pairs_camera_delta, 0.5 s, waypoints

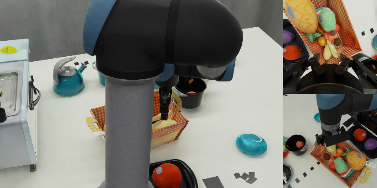R 74 47 1243, 0 80 61, 10 -60 79, 75. Camera 915, 0 -79 -61

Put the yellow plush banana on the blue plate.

position x=+0 y=+40 z=+34 rotation rx=+0.1 ry=-3.9 rz=-3.0 grip=+1
